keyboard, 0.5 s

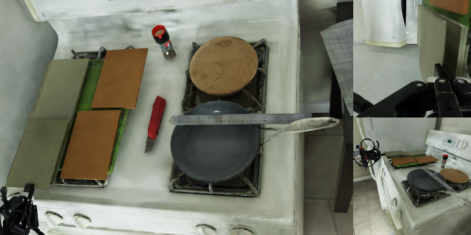R -615 814 334, 12 6 99, -1 100 -6, 2. Camera 901, -24 84 49, 96 28 0

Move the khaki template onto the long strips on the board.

> a1 f16 x2
